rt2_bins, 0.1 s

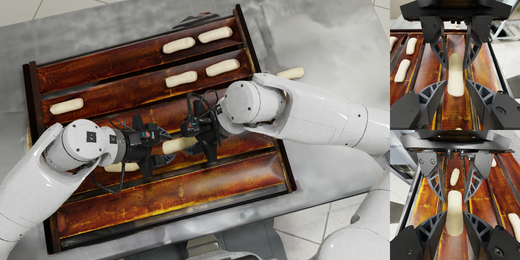R 318 -28 155, 0 57 -82, 100 0 0, 31. L 317 18 151, -1 -66 -75, -100 1 1, 49. Camera 153 -6 940, 24 -6 -97, -24 -97 0

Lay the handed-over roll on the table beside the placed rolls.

0 124 113 128 131 128 129 171 127 143 135 127 127 130 113
